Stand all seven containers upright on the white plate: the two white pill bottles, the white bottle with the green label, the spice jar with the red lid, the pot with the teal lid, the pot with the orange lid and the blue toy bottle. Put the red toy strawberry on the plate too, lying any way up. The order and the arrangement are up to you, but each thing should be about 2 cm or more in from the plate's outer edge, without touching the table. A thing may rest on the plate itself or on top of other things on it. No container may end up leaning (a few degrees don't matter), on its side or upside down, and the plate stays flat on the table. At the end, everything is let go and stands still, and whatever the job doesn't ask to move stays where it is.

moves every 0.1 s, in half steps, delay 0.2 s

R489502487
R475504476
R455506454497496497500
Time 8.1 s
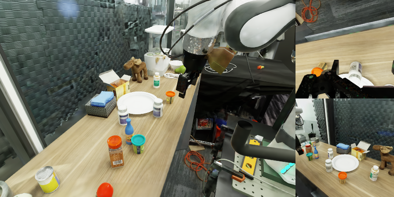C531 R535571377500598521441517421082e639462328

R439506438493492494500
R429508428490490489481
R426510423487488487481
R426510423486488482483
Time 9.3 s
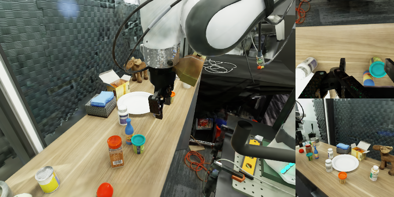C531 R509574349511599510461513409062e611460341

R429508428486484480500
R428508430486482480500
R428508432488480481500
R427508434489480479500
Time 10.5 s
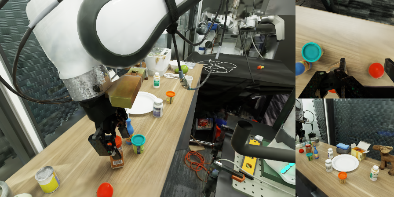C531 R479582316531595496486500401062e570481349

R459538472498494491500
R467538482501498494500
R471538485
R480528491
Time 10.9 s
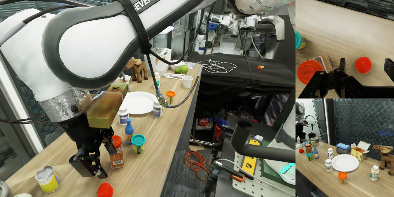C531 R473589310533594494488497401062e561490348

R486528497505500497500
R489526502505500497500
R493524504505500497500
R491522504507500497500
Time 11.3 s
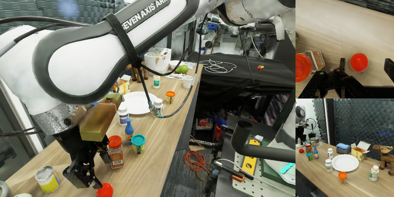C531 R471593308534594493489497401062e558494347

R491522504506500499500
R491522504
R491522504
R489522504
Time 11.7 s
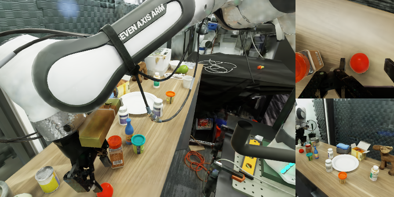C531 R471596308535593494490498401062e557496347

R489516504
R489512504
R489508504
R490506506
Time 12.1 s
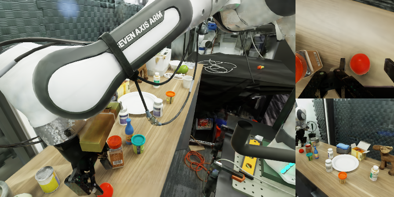C531 R471598308535593494490498401062e556497347

R490504506
R493504504
R494504501
R496502501
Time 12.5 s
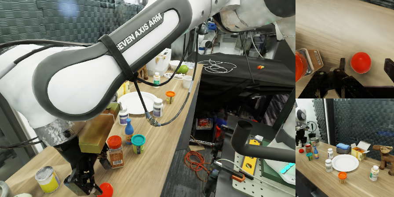C531 R470598308535594495489499401062e556497346

R498502500
hold
hold
hold
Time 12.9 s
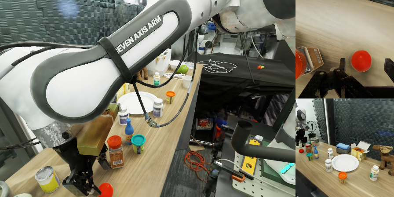C531 R470599308534594496489500401063e555498346

hold
R500520498500500500508
R501536496498500500508
R499546494500500500507
R501538496
R501534496
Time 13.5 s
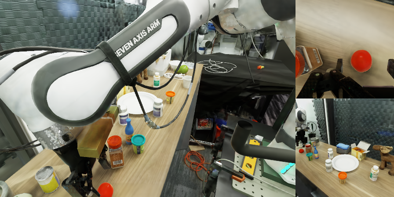C531 R470603308535594496489500401071e555499345

R500526498
R500522498
R500522500
R502522500
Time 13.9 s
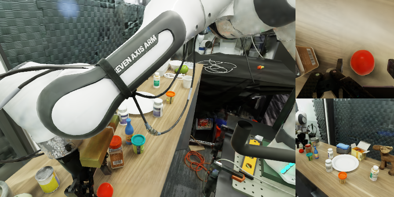C531 R470607307535594496489500401071e553502345

R502522500
R502520500
R502516499
R502510499
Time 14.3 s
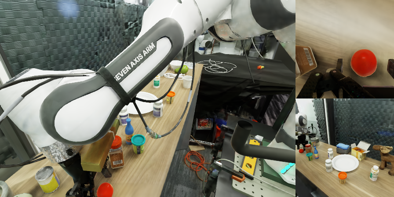C531 R469610308535594496489500401071e553503345

R502506499
hold
hold
hold
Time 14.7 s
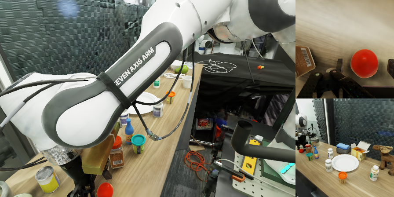C531 R469611307534594496489500401071e552503345

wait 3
R504500501500500498460
R504500501500500498460
R502498500500500500460
R502498500500500500460
R502498500500500500460
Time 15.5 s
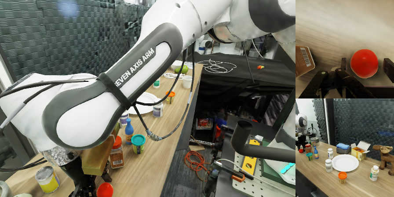C531 R469611307534594496489500401045e552503345

R502498500500500500460
R502498500498500500461
R502498500498500500461
R502498500498500500461
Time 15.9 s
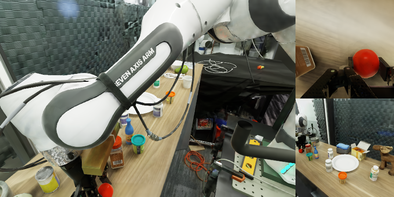C531 R469611307534594496489500401039e552503345

hold
hold
hold
hold
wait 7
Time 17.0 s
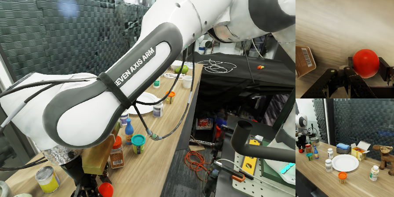C531 R470611308535594496488500401039e553503345

R501482496
R500464498
R500436500
R503414503
R510400511
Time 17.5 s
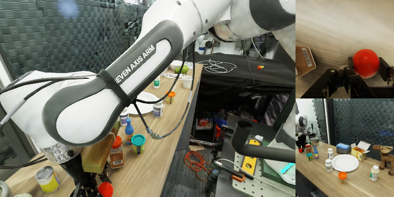C531 R469609307534594495488499401039e554501345

R514396518
R516398528
R518404535
R521412548501502494490
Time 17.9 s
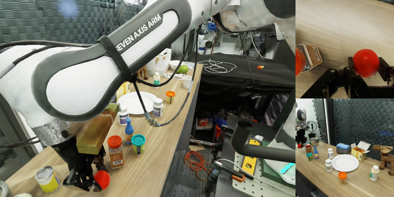C531 R469594309533594495488498401039e557496346

R525420557501502494490
R529432569501506494490
R533442576501508494490
R536456582501510496490
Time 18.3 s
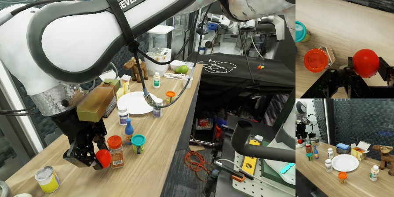C531 R471582318533594494486499401039e562489349

R537466587501510496490
R537476589501510496490
R537484589501510496490
R535492588502512499490
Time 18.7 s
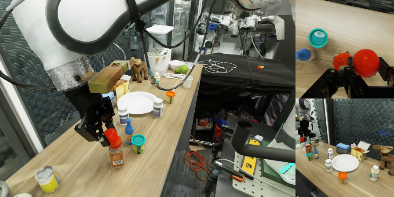C531 R475577331534594492480499402039e567484354

R530496589502512499490
R526500588502512500490
R522500588501512502490
R522502588501512502490
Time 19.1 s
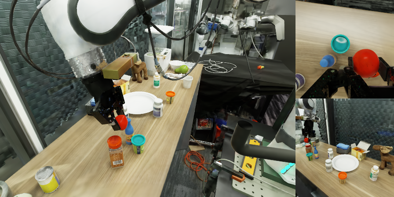C531 R479577343535593490474500403039e571481357

R522500588501512502490
R521500587501512502490
R519500587499510504490
R519500587499510504490
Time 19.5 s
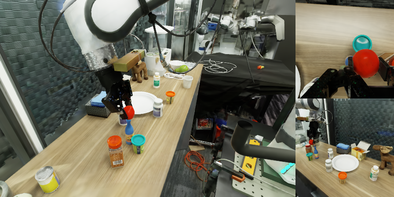C531 R484579359534593488467500406039e575479361

R519500587501512504490
R517500586501512502490
R517500584501512502490
R515500584501510502490
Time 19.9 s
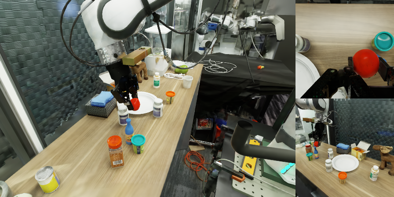C531 R488580373533593486461500408039e578478365

R515500586501510502490
R515502586500510502490
R513504585500512502490
R513508585499512504490
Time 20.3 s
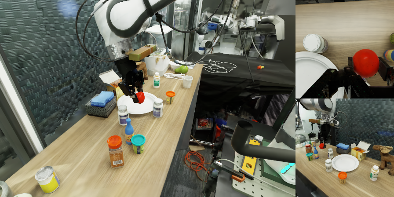C531 R492581387532593484455500411039e580478368

R509512584501512504490
R507522584501510502490
R507530582500510502490
R504544577
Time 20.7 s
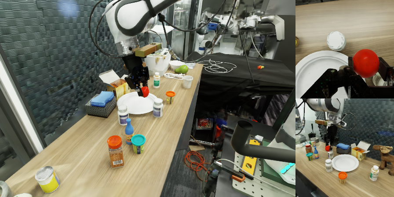C531 R496582398530594482450500414039e581478372

R500554576
R491542553
R488546542
R483546537
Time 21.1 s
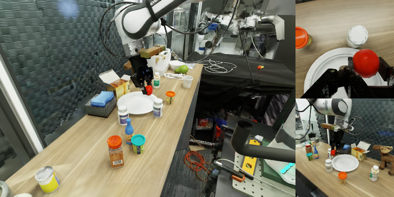C531 R500589409529593480446499416039e581480375

R482546535
R482536531
R481534528504496499490
R480532524504496499490
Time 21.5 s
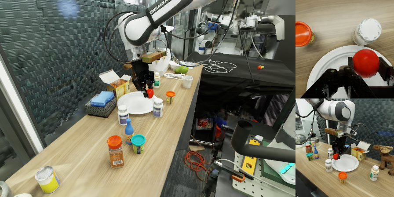C531 R500595412529593479446498416039e580482378

R480530522504496499490
R480528522504496499490
R480526522506496499490
R480526522506496499490
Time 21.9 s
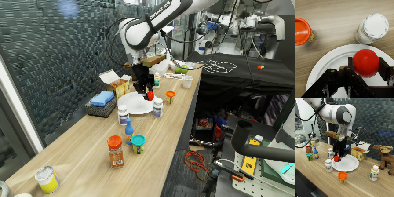C531 R500599413529593479446498416039e579484379

R480526522504496499490
R483526521504496499490
R483520521504496499490
R481514520504494499490
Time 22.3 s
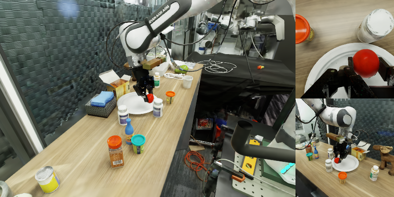C531 R500601413529593479446498416039e578485380

R481508520506494499490
R479506518506496501490
R479504518506496501490
R482504516504496499490
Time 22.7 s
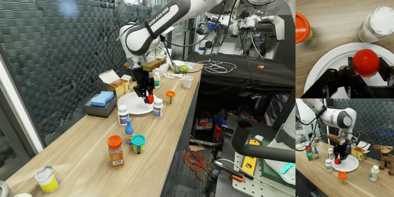C531 R500603414529594479446498416039e577486380

R485504513
R486504507
R491504502
hold
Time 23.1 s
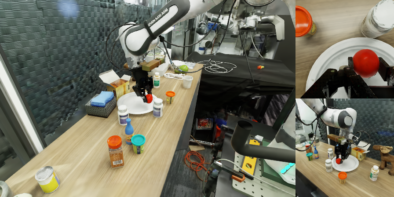C531 R498603416528594481448499415039e576487381

R503496497
R507494497
R508494500
R506496499
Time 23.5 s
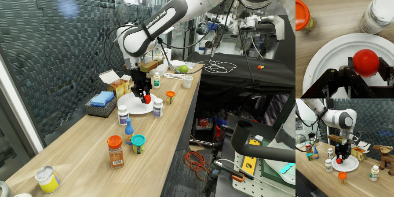C531 R497604416529594481448499415039e575488381

R506498499
R504498499
R502498499
R502498499
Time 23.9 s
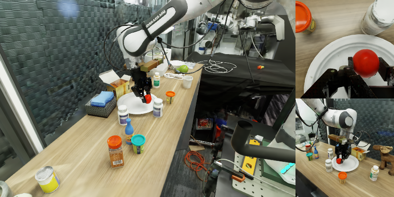C531 R498603416530594481448500415039e575488381

R502498499
R502498499
R502498499
R502498499
R502498499
R502498499
R502498499
R503510497
R503518497
R500526498
R498530500
R494532501
R491534502
R489538504
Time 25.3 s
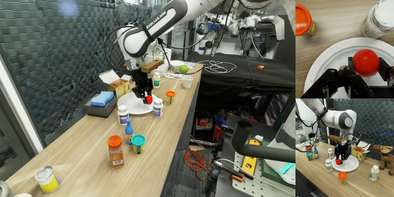C531 R500605415531593481448500415039e575488381

R486538505
R484532507
R484526507
R484522507503500505490
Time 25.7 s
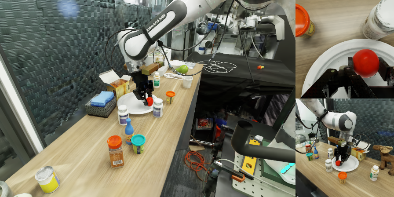C531 R500607415532593480448500415039e575489381

R484520507503500505490
R484518507503500505490
R484518507503500505490
R488518505
